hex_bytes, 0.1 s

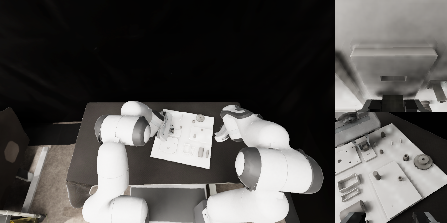R 321 1021 514, -48 84 24, 64 14 76, 46. L 38 1167 584, 69 71 -14, 21 0 98, 20. Camera 1200, 1 84 54, 100 -1 0

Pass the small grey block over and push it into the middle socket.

8008008008008008006A67ED8097F3800800800FFF
